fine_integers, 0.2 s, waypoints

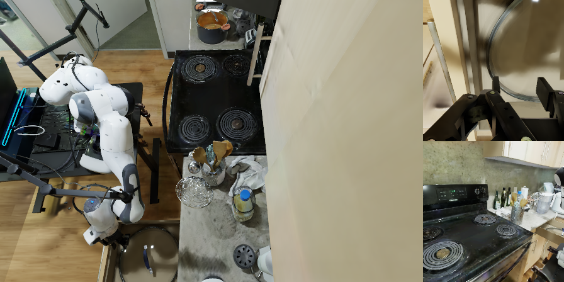R 132 -663 -54, 0 -40 -92, 100 -7 3, 47. Camera 572 -733 1117, 3 44 -90, 100 -9 -1
13217,-66283,-5363,20648,19103,-4040,4662

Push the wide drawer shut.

8978,-63460,-4151,22579,16903,-4075,606
